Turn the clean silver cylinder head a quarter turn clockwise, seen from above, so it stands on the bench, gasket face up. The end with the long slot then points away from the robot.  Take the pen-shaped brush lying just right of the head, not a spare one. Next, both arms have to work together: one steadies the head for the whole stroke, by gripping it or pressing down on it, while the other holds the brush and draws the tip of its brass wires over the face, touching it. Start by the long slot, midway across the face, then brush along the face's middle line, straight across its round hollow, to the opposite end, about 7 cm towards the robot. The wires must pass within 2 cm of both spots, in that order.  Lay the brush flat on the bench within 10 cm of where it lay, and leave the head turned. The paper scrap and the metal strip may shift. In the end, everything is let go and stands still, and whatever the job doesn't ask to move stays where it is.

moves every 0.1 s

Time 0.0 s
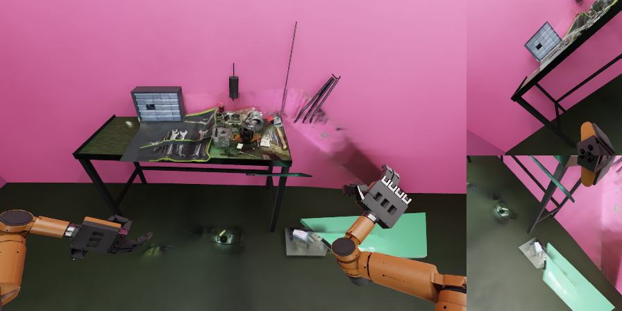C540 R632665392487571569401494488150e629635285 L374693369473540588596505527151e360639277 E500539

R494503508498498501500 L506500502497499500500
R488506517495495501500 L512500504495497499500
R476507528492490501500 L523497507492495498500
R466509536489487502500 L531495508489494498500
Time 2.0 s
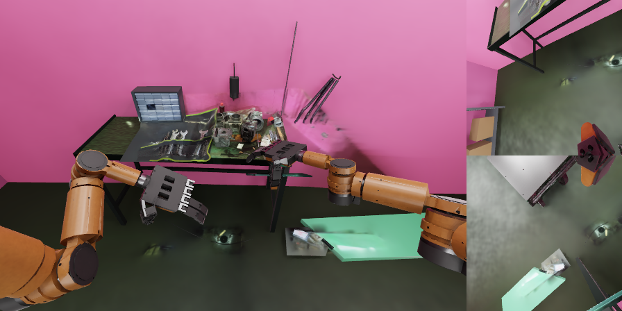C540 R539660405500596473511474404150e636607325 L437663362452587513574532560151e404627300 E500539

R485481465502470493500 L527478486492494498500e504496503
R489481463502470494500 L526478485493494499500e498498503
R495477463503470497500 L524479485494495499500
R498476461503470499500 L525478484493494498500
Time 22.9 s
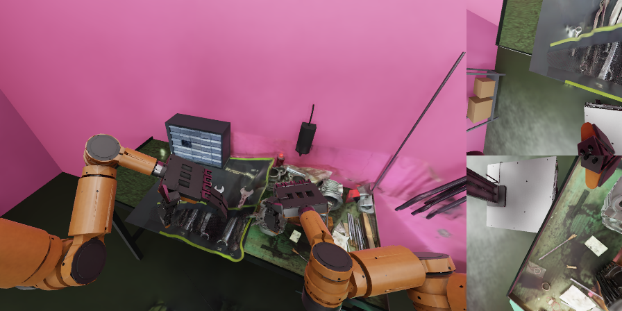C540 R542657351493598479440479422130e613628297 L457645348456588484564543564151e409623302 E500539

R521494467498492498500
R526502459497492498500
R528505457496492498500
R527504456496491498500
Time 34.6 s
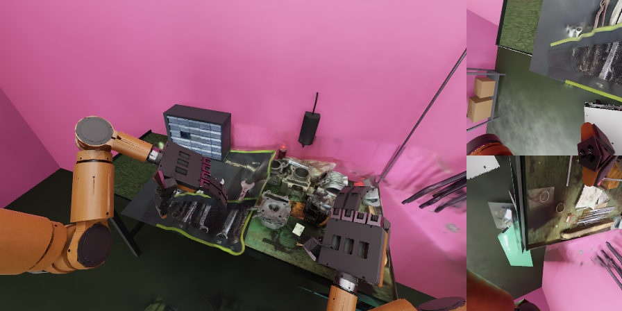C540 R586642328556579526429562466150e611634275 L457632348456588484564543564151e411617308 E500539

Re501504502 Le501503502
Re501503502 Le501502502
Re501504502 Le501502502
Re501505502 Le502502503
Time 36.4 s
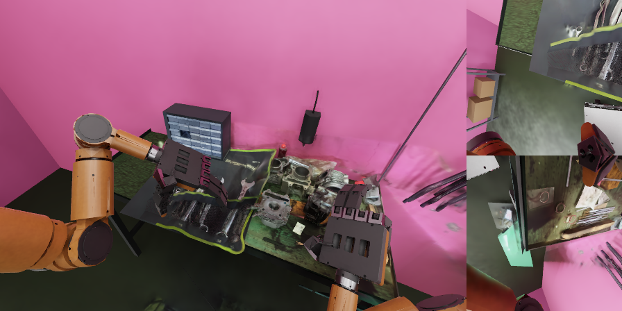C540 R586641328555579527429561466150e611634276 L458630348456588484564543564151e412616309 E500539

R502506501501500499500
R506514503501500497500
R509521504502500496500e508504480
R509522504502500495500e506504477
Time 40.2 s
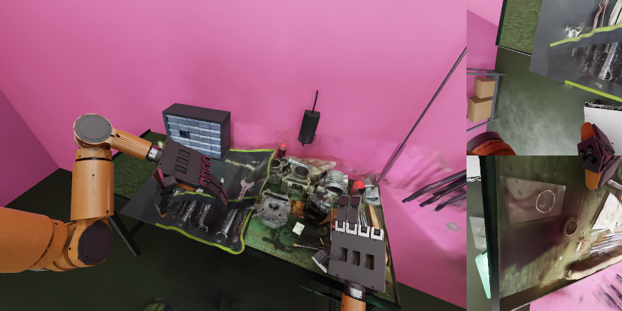C540 R590663337535582545428555457150e625636266 L458630348456588484564543564151e412616309 E500539

R489501504500489501500e518500494
R490500503500489501500
R489500504500488500500
R489501504500489500500
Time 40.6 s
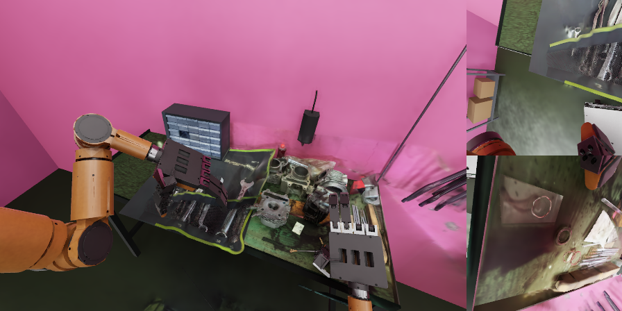C540 R585663338526582551436554445150e633635266 L458630348456588484564543564151e412616309 E500539

R488501503500489501500
R488501503500488501500
R488501504500488501500
R487500504500488501500
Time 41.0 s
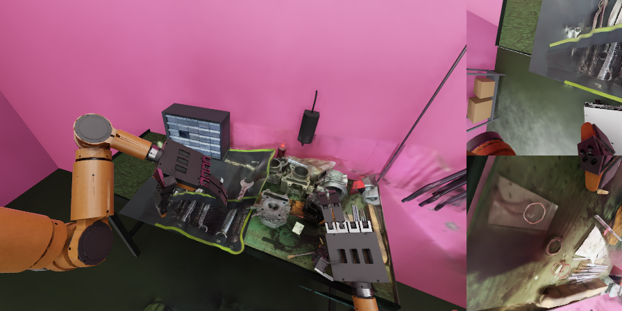C540 R579663340515583554447553434150e640634270 L458630348456588484564543564151e412616309 E500539

R487500503500488500500
R490500502501491498500
R492499502501494497500
R495499501501497498500
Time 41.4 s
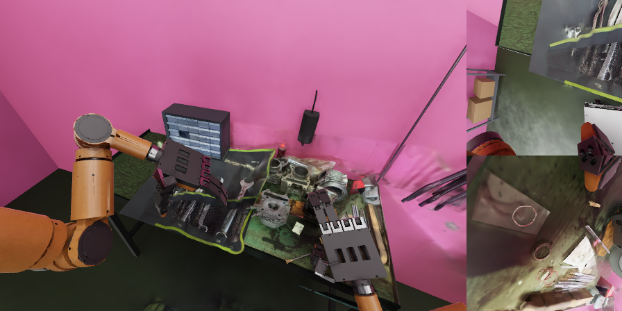C540 R575663341510582556457555429150e644633273 L458630348456588484564543564151e412616309 E500539

R499500500501499498500
R499500500
hold
hold
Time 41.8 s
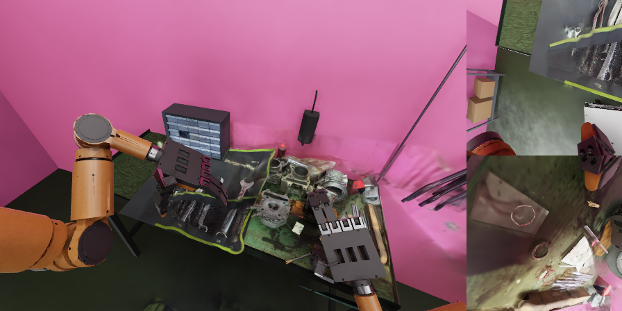C540 R575663341511581557458556429150e644633273 L458630348456588484564543564151e412616309 E500539

hold
R500499500
R500497500
R499492499
R499488499
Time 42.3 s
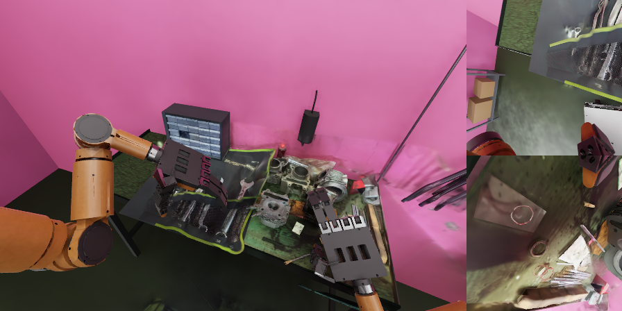C540 R574660341511581557458556428150e646632274 L458630348456588484564543564151e412616309 E500539

R496483498499498500460
R492480496498495500460
R487487492493488500460
R483494489489482499460
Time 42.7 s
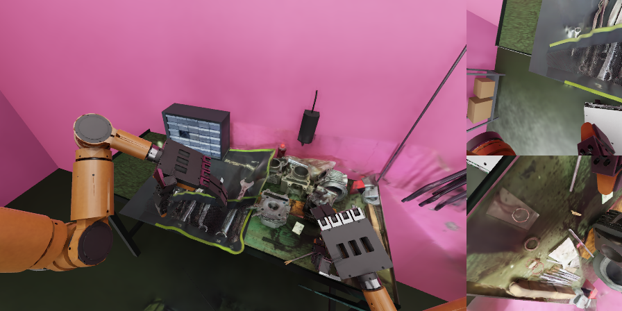C540 R569654338504586551469550419071e654629277 L458630348456588484564543564151e412616309 E500539

R482498488488478498460
R481501488487476498460
R483506490486476497491
R485508492486476497491
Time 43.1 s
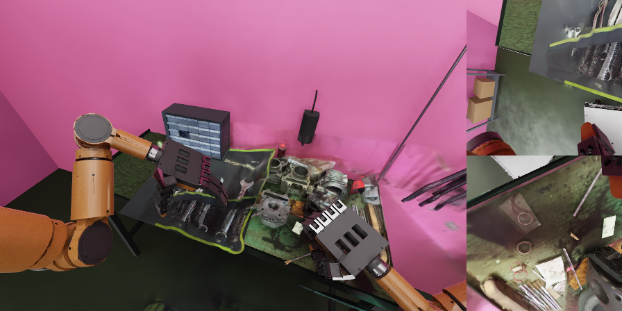C540 R560656332491595530504530405021e669617288 L458630348456588484564543564151e412616309 E500539

R486512495486475497500
R487516497486474497500
R492515500491480498500e509472526
R495514502495486498500e501485517
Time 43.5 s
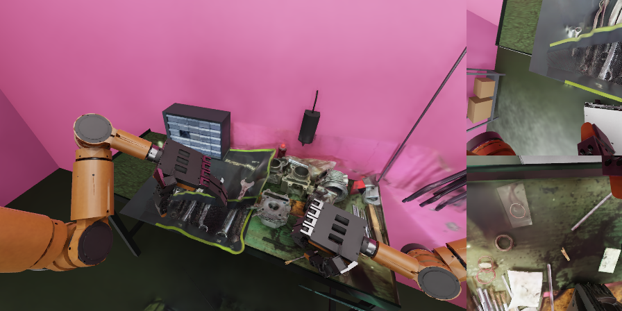C540 R555663329487599506538511408021e676603301 L458630348456588484564543564151e412616309 E500539

R497512501497493499500
R499507503
R499504500
hold
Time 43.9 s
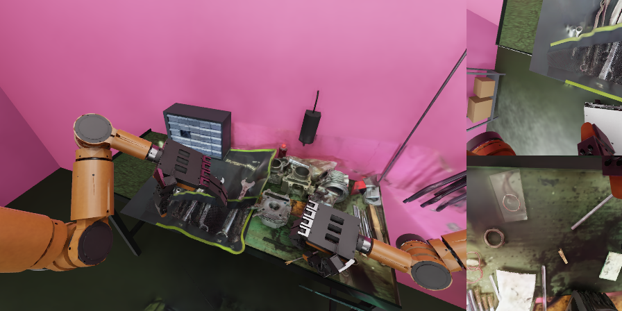C540 R554666330488599505541509409021e675602303 L458630348456588484564543564151e412616309 E500539

hold
hold
R501502499
R502505499
R502510498
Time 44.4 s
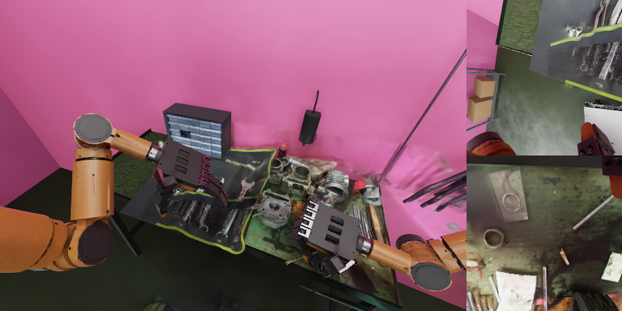C540 R555668330488599505541510409021e675602303 L458630348456588484564543564151e412616309 E500539

R502513498
R502512499
R501510499
R500507499
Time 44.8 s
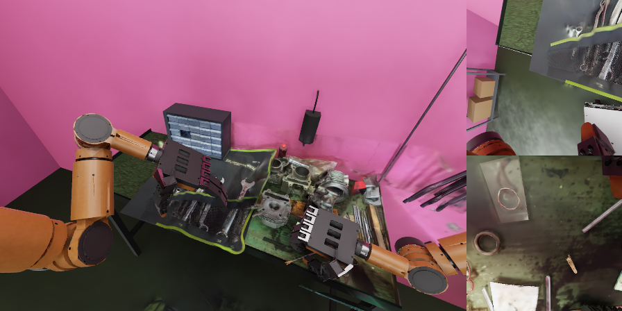C540 R555673329488599505541510409021e674604303 L458630348456588484564543564151e412616309 E500539

R500504499
R500502500499499499487
R500501500499499499486
hold
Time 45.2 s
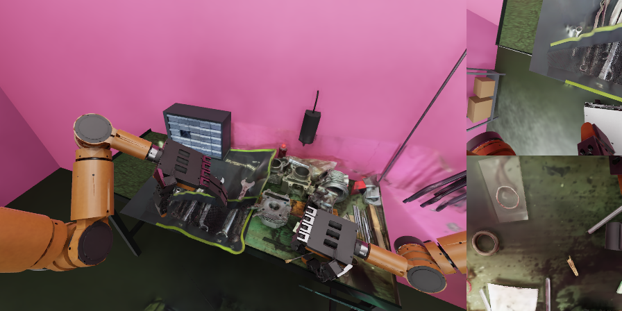C540 R555673329489599504542508410002e673604304 L458630348456588484564543564151e412616309 E500539

R500500500500500500505
R500498500
R500497500
R500491500
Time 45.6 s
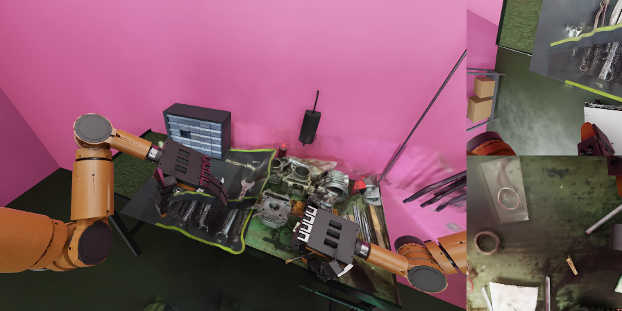C540 R555672329488599504542508410004e674603304 L458630348456588484564543564151e412616309 E500539

R500485499
R500478499
R500472498
R500478499
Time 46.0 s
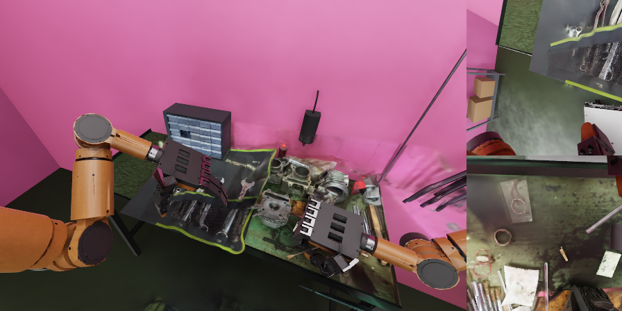C540 R555662329489599504542508410004e677600303 L458630348456588484564543564151e412616309 E500539

R500486499
R500494499e503502494
Re502503494
hold
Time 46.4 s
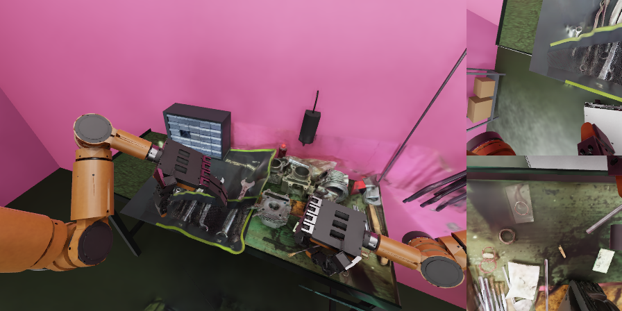C540 R555660328488599504542508410004e679599301 L458630348456588484564543564151e412616309 E500539

hold
hold
R500492502501503498500 L508502503500501498479
R501484504501506495500 L516503505500501497479
R502470505501510492500 L529505509500502495500e496500503
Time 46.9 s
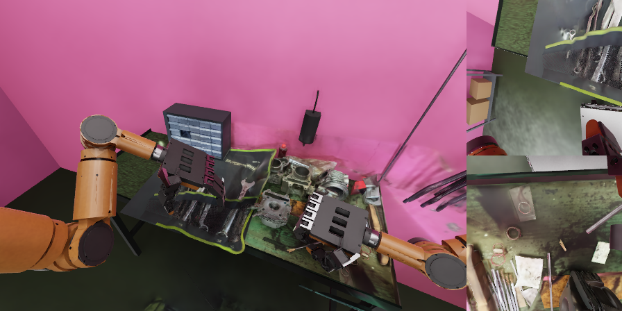C540 R556655331496600508536509407004e678602296 L463631350459590485567540563130e413615309 E500539

R502458508501514488500 L542507513499503493500e494492501
R501463518500518486500e448567394 L545509514499503493500
R505467533502523485500e407566387 L547505513499503492500
R507481527499519487500e422544418 L526502506498501496500
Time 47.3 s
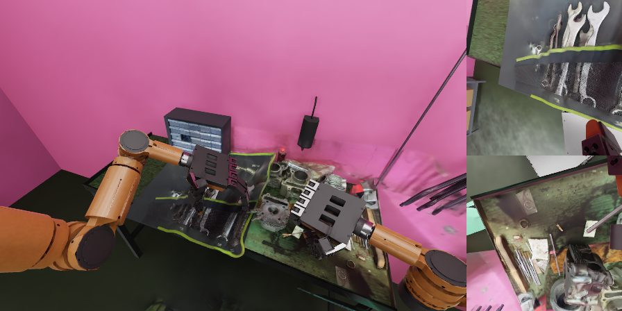C540 R555648338512598514521511403004e665623280 L482642356469594486573533560131e414616308 E500539

R509494537497521483500e416537475 L526501506498501496500e494486507
R507497550498524480500e411527529 L543506513499503493500e500485515
R496494544501517487500e437509549 L537514511500503494500
R495496539503510492500 L530518508499502495500
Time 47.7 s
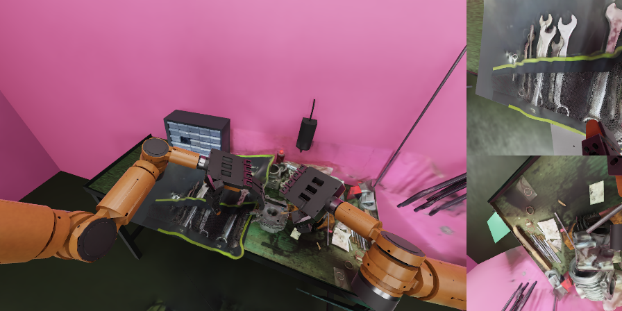C540 R559649357538592505494508401004e638633284 L497649361477596486578527557131e415612311 E500539

R501505533502507494500 L517522504
R501509527501505496500 L505521500e492503503
R502507518500503497500e500492523 L500517499e489506503
R501504512e505491522 L498514500
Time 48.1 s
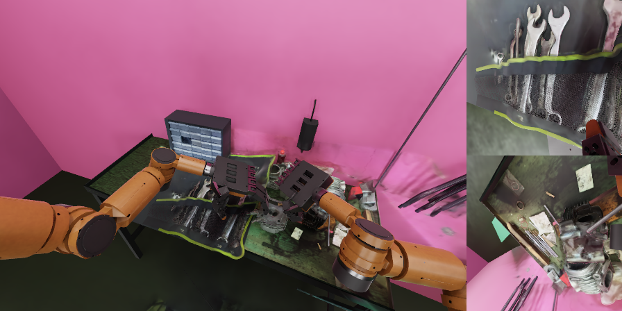C540 R559652367543590503488509401004e633631293 L500656362478596485578526556131e414611313 E500539

R501501507 L500509500
L500505499
L500502500e494503501
Le494502502
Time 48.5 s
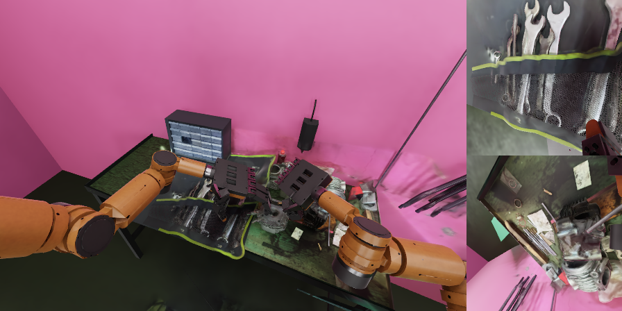C540 R559652368544590503488510401004e634630295 L500658361478596485578526556131e413611314 E500539

hold
hold
hold
R500502500
R500503500
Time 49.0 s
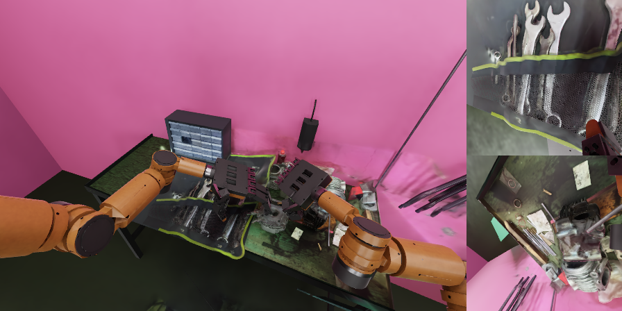C540 R559653368544590504488510401004e634630294 L500658362478596485578526556131e412611314 E500539

R501506500
R501508501
R501509500
R500510500
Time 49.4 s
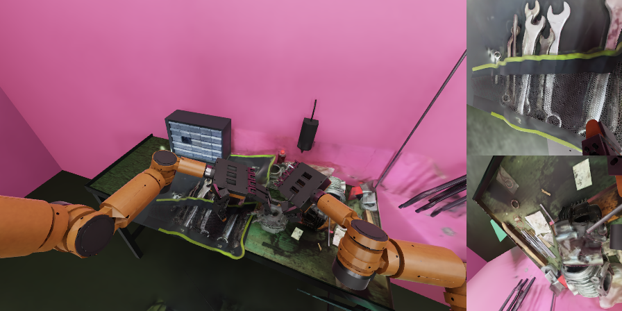C540 R559656368544590504488510401004e635630294 L500658362478596485578526556131e412611314 E500539

R499508498e502499502
R498506495e500499501
R497503492
R496501489
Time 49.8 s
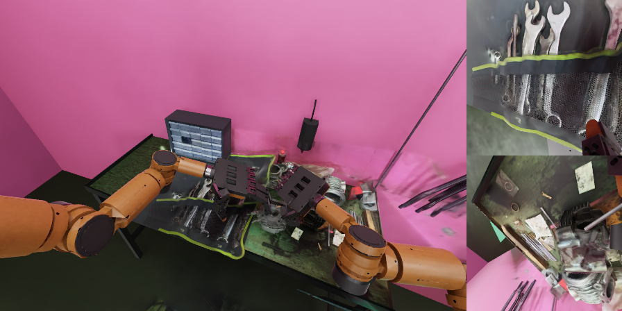C540 R558658366544590504488510401004e635630293 L500658362478596485578526556131e412611314 E500539

R495501489
R495501489
R495500489
R495500489
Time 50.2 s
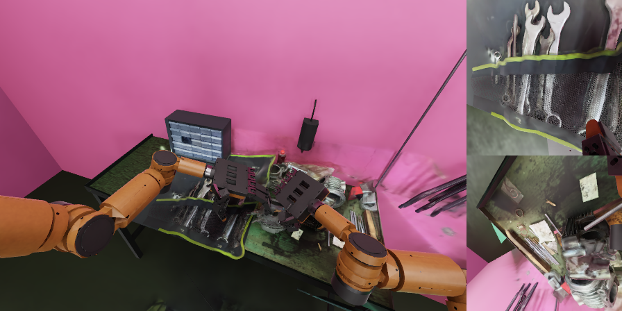C540 R556659361544590504488510401004e633632291 L500658362478596485578526556131e412611314 E500539

R495501489
R494501488
R494501488
R495501488
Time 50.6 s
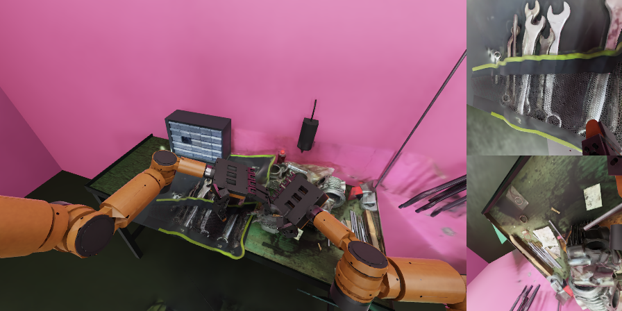C540 R554659356544590504488510401004e631632288 L500658362478596485578526556131e412611314 E500539

R495500489
R495500490
R497500493
R498500495
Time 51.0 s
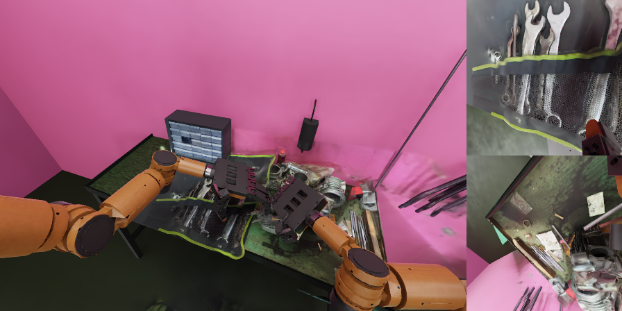C540 R552659352544590504488510401004e630633286 L500658362478596485578526556131e412611314 E500539

R499500497
hold
hold
hold
R500496499
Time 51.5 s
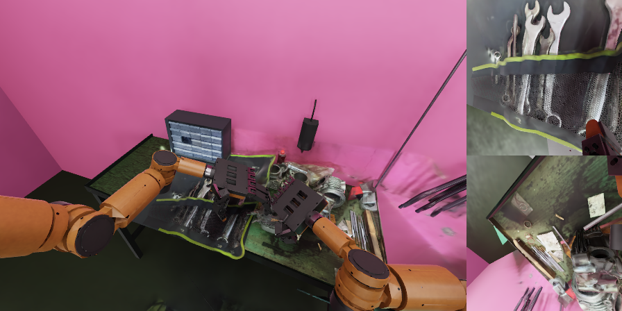C540 R552659352544590504488510401004e630633286 L500658362478596485578526556131e412611314 E500539

R500492498
R503488493500497500500
R506486487500494500500 L500499500
R512496477499486500500 L500493500e492502503
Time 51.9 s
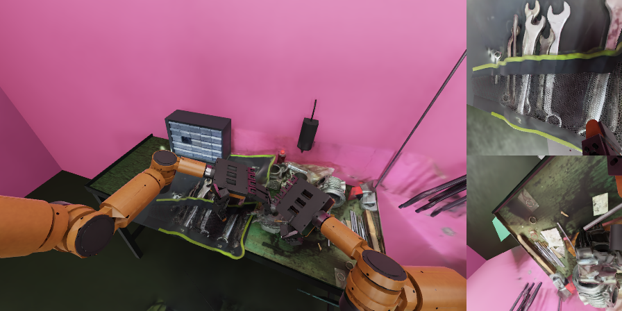C540 R554654347544590507496510401004e635633284 L500658361478596485578527556131e412611314 E500539

R516504470497478500500 L500487500e491501505
R520513472497480499500e565480498 L494483500
R519518475498483499500 L490479499
R515529486500489498500 L484481499
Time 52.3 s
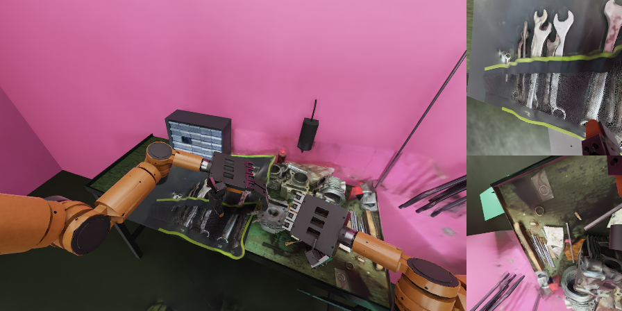C540 R560660336540590517525507404004e658627278 L497650361478596485578527556131e408612316 E500539

R511540493499498500500e521491484 L478484499
R507538497e511495491 L476485499
R505535499 L474486499
R503526499 L482490499
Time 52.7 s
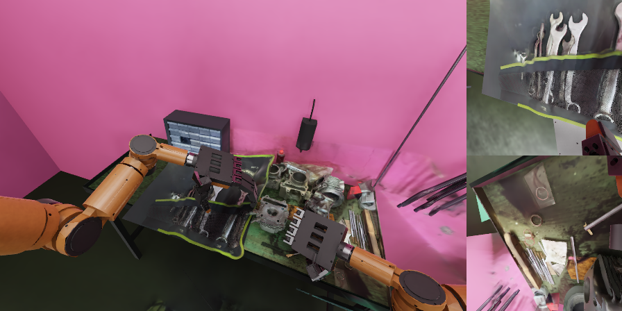C540 R562676334540590517527507404004e663626272 L487643360478596485578527556131e402615316 E500539

R503517500 L490495500
R501512501 L495498499
R500509501
R500505500500500500519
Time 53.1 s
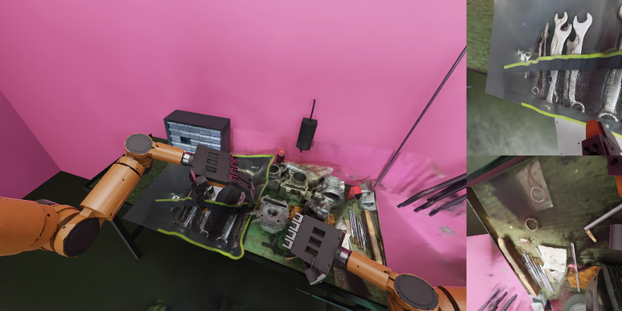C540 R563681334540590517527507404011e662626271 L485643360478596486578527556131e400616316 E500539

R500502500500500500519
R500501500500500500505
R500500500
hold
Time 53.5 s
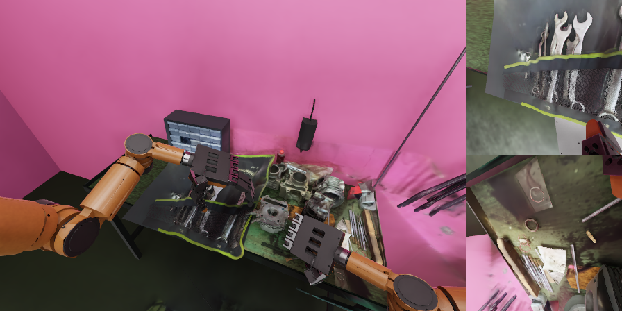C540 R563681334540590517527507404023e662626271 L485643360478596485578527556131e400616316 E500539

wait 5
R500497500
R500494500
R500487500
R500482499
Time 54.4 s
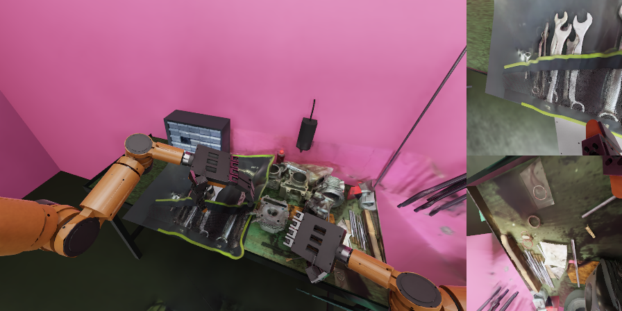C540 R563677334541590517527507404023e663626271 L485643360478596485578527556131e400616316 E500539

R499474496
R500469494
R499466492
R499465492
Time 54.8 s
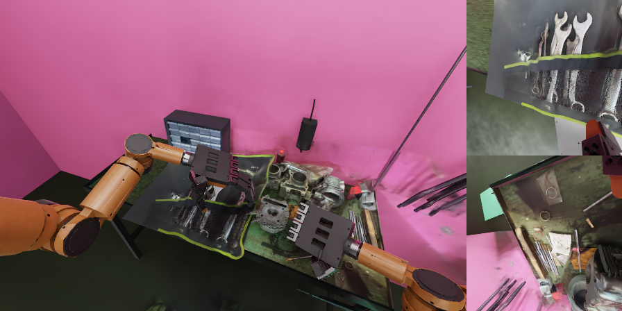C540 R563663332541589519527507404023e662625270 L485643360478596485578527556131e400616316 E500539

R498475493
R498486493497501502500e497489488
R500491498
R500496500
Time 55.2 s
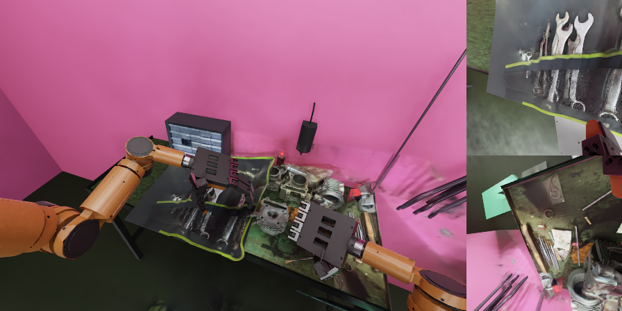C540 R563661330541590518527506404023e659628263 L484645360478596485578527556131e400617315 E500539

L500503501
Re503499505 L500503501
Re503499506 L500502500
Re503499505
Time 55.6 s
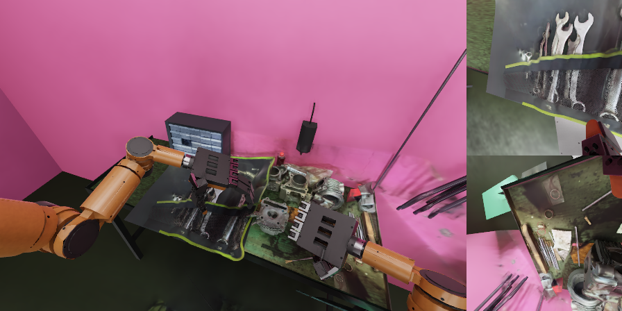C540 R563661330541590517527506404023e659628262 L484646360478596485578527556131e400617315 E500539

Re503499505
Re503499505
Re503499505
Re503499505
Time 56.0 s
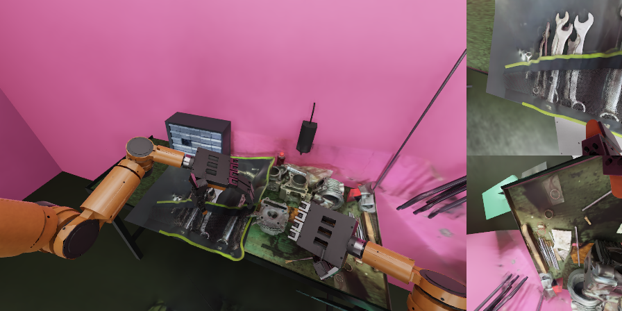C540 R563661330541590517527506404023e659628262 L484646360478596485578527556131e400617315 E500539

Re503499505
Re503499505
Re503499505
Re503499505
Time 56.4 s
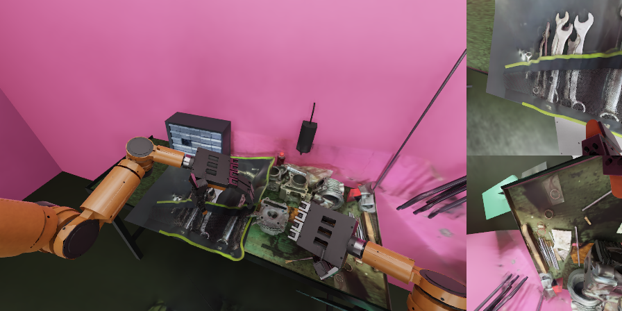C540 R563661330541590517527506404023e659628262 L484646360478596485578527556131e400617315 E500539

Re503499505
Re503499505
Re503499505
Re503499505
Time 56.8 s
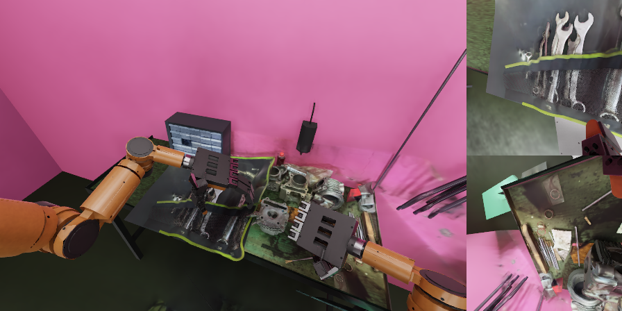C540 R563661330541590517527506404023e659628262 L484646360478596485578527556131e400617315 E500539

Re503499505
Re503499505
done
